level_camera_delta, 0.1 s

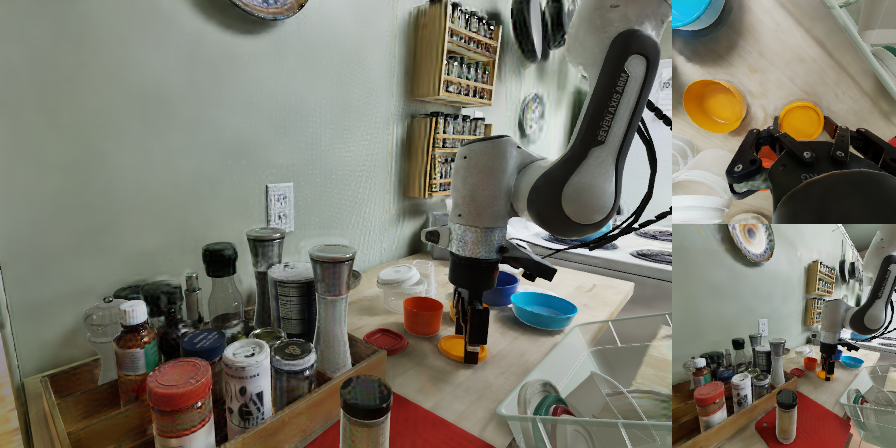R 222 326 560, -1 100 -1, -14 -1 -99, 78. Camera 332, 0 20 98, 100 -1 0

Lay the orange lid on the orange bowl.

R517468501501500499460
